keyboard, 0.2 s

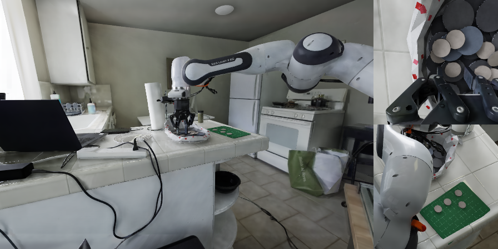R -27 202 757, -1 100 0, 90 0 44, 42. Camera 237, 0 21 98, 100 2 0

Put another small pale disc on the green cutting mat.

> x1
